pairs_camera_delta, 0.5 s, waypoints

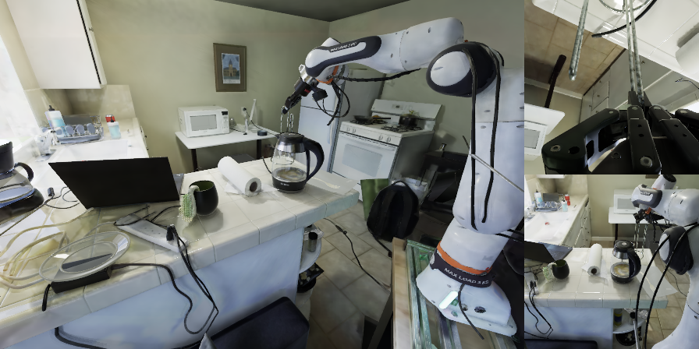R 112 -309 1020, -52 58 63, -51 38 -77, 5. Camera 771, 1 -91 -42

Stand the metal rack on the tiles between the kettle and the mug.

position x=-141 y=-29 z=-151 rotation rx=+2.6 ry=-32.6 rz=-8.6 grip=-5
